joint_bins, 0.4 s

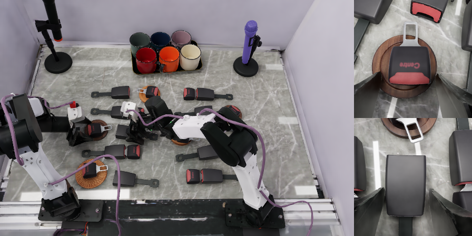R joints 49 126 72 18 -32 -20, 295 145 27, 7 87 -49, 100 -8 0, 62. L joints 24 110 55 -51 62 107, 295 297 30, 25 -86 -44, -96 -29 1, 74. Camera -165 12 963, 49 -4 -87, 2 -100 6

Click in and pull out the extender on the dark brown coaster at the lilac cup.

128 128 128 129 128 128 176 129 128 128 128 128 129 212
